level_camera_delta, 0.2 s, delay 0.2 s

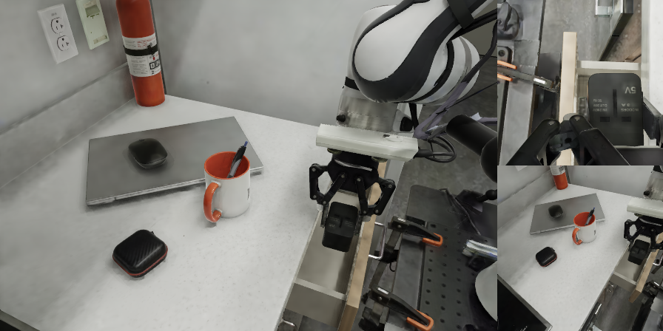R 159 455 422, -13 92 -38, -94 0 35, 49. Camera 667, 0 61 79, 100 0 0

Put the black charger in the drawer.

R503541498498505502459
